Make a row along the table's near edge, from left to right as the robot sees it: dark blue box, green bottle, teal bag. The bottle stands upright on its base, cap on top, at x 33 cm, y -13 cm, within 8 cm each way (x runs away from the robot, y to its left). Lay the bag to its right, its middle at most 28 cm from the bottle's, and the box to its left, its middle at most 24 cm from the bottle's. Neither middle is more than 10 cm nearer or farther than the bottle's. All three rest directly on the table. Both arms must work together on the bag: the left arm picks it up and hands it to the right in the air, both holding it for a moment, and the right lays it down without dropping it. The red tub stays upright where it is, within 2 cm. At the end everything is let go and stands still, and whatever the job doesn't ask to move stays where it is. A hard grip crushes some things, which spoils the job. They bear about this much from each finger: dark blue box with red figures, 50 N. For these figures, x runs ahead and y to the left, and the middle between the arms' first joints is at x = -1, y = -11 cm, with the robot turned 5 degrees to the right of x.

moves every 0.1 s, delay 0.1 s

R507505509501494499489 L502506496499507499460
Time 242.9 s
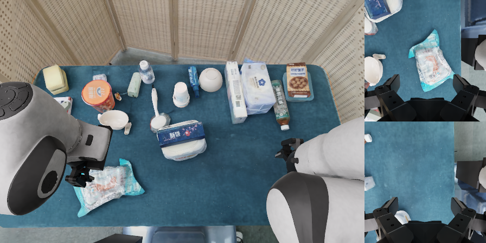C569 R568639271500600502491502400085e557557151 L445644281499600495490495401085e432556167

R513510518502489498489 L505512493497513498460
R527521535503479496489 L510524485494525497460
R538532548503471494500 L514536479491535495460
R544542557502466493500 L517544474489541494460
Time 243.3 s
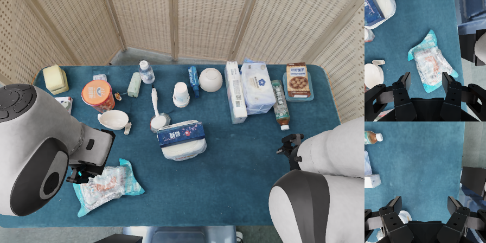C569 R572639276502600507503507400074e558556154 L446646279499600493475493403046e431556167

R545546562501463493500 L517548474489543494460
R545546565500462492500 L517549476489544494475
R544544568500462492500 L516549477489545495490
R545542569501462491500 L515549478489545495500
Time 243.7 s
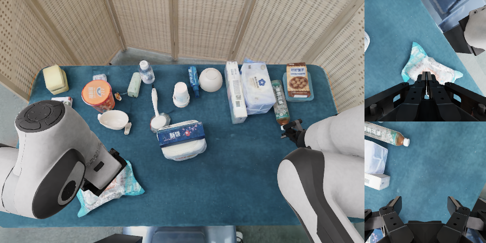C569 R585650292505599515539512409074e562550172 L451657271501599483437487424002e427555171

R546541569502462491500 L514549478489546496500
R546541568502462491500 L513549478490546496500
R545542568502463492500 L512548478490546496499
R543543568503463492500 L512549478490546496499
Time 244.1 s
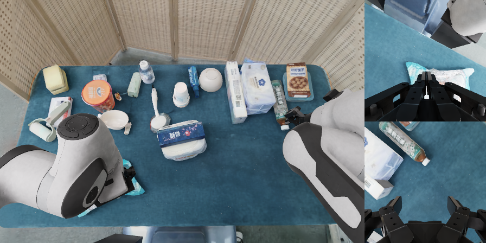C569 R599660310506597522572510431074e566549195 L457669264497597474409487461002e425552180

R542545569504462492500 L511549478489546496499
R535552563504461491500 L510557479490543497499
R530559557504460491500 L509565480490541497499
R520560544504464492500 L504570486493530499499
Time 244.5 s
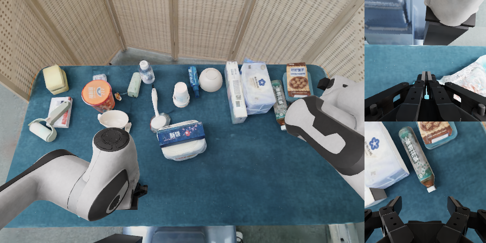C569 R608669325504596528592508461074e567553214 L461680258491595469400491500002e426550189

R513557533503469493500 L499572490494519501499
R507544523503478496500 L496565495496510502499
R503531517502484497500 L495556498497505502499
R501517512502491499500 L496542499497503501499
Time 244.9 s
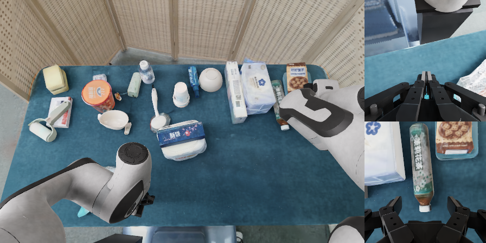C569 R613685335501595532600501494074e571561231 L463698254485594468403493524002e436548207

R501508509502495500500 L498531500498502501499
R501504506 L499518506
R501504505 L500511512
R502505504 L501506521
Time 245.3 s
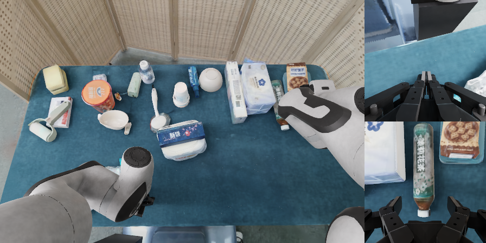C569 R613688337500594533600499502074e573563233 L462708254483593468404492527002e444550218

R501505503 L500505528
R501505503 L501506532
R502505503 L501507533497500501499
R501504503 L501508533496500501499
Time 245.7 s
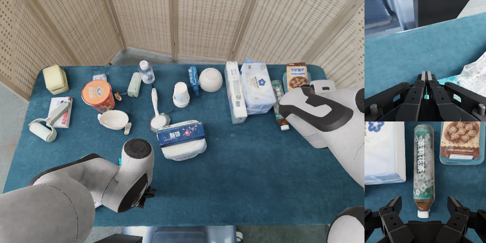C569 R613689337499594534600500502074e573563234 L463707262484594469404492527002e445551221

R501503502 L500509534496500501499
L498509534496500501499
L497509534496500501499
L495508534496500501499
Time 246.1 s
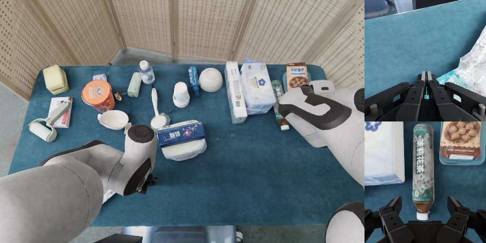C569 R614690338499594534600500502074e574564235 L464708272484594469404492527002e448553226

L494508534496500501499
L493508534496500500499
L492508534497500500499
L493508524497500500499
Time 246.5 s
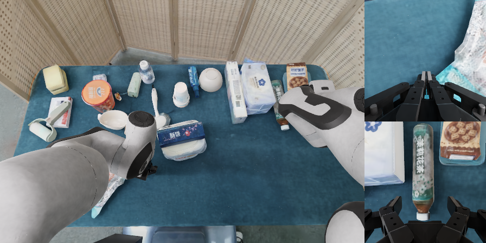C569 R614690338499594534600500502074e574564235 L463708281484594469404492527002e450555231

L495508513497500500499
L497503502496501501499
L499496495496501501499
L500480491500503503499
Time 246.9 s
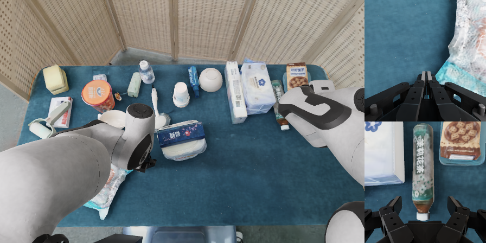C569 R614690338499594534600500502074e574564235 L462708286483593469404492526002e450557234

L501465488503505505499
L502450488512512511499
L502439486519516516499
L503446482524519519540
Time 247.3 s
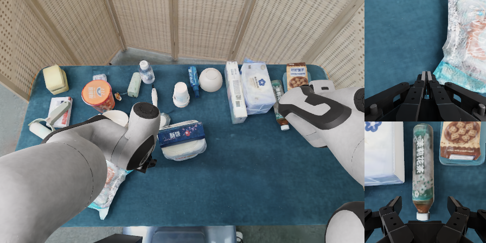C569 R614690338499594534600500502074e574564235 L462701287475593474407484533002e448554228

L504458478526520519540
L502475478526521519540
L501489479526521520530
L500496482525521521517
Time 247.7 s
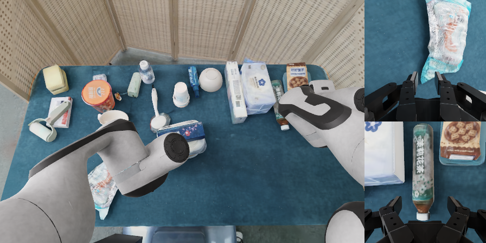C569 R614690338499594534600500502074e574564235 L465688284454589507422456544035e443549213

L500498484526521521500
L501497487523519519500
L501497490520516516500
L500498494515512512500
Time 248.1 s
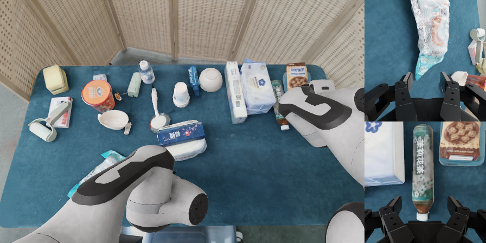C569 R614690338499594534600500502074e574564235 L466687280443573538442431545046e444549209

R499500498 L499500497511508509500
R499500498 L498503499507505506500
R499500498 L497504500504503504500
L497505500503501503500
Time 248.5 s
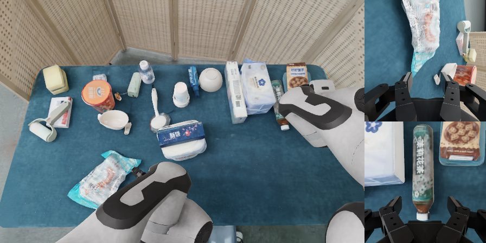C569 R614690338499594534600500502074e574564235 L466686279441564550452423542046e446549208

L497505500502501502500
L497504500502501502500
L498505499
L498504499
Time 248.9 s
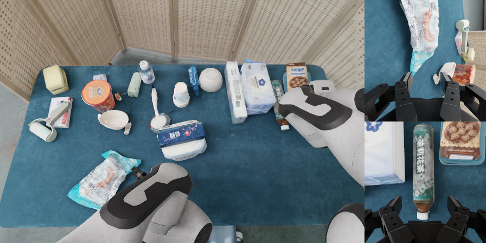C569 R614689338499594534600500502074e573564234 L466686279441563551453422541046e446549209

L500502499
hold
hold
L501498501
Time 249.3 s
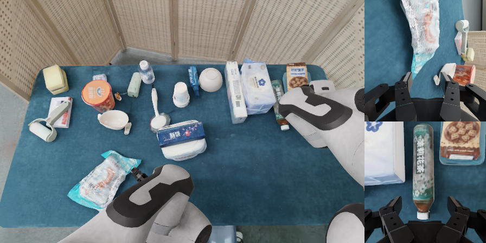C569 R614689338499594534600500502074e573564234 L466687279440562552454421541046e448550210

L501498501
L500498501
L500498501
L501498501
L500498501
L501498501
L500498501
L500498501
L500498501
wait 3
R500506503 L497504502501498500500
R499512506 L496509504501496501500
R498523511 L492519508502493502500
R498534517 L490530511502490503500
R499540521 L487541514501489504500
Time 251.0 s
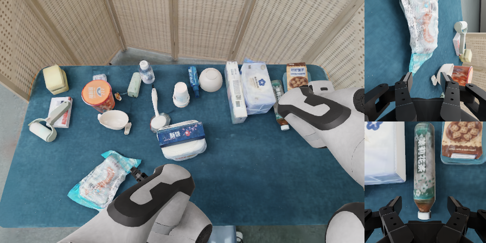C569 R612691337498594533600501503074e574565235 L465687280439560552453420537046e449550211

R503541525 L486548515499489504500
R506537524 L486547514498491503500
R508532523 L487543512498493503500
R509528521 L488537511498496502500
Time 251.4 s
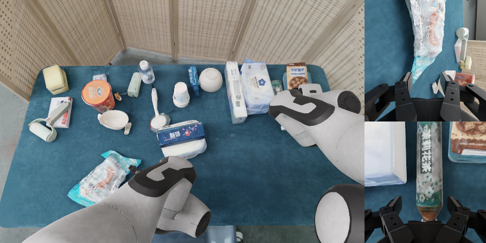C569 R611701340498595532600501503074e575570241 L461695283433558547452418532046e456554221

R508525520 L489532509499497501500
R507524520 L491528507
R506524520 L492525506
R506519518 L494522504
